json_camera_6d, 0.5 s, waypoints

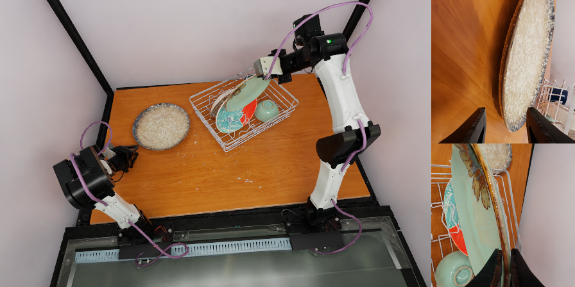R 151 -233 752, -65 6 76, -25 -96 -13, 6. L -343 32 969, 40 -41 82, 22 -83 -52, 31. Camera 883, -3 -52 -86
{"right": {"position": [0.151, -0.233, 0.752], "rotation": [-0.723, 0.273, -0.635, -0.246, -0.960, -0.134], "gripper": 0.006}, "left": {"position": [-0.343, 0.032, 0.969], "rotation": [-0.890, -0.386, 0.244, 0.217, -0.828, -0.517], "gripper": 0.031}}

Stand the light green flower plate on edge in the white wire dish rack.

{"right": {"position": [0.146, -0.206, 0.817], "rotation": [-0.725, 0.269, -0.634, -0.233, -0.962, -0.142], "gripper": 0.000}, "left": {"position": [-0.323, 0.019, 0.998], "rotation": [-0.893, -0.383, 0.236, 0.216, -0.825, -0.523], "gripper": 0.030}}
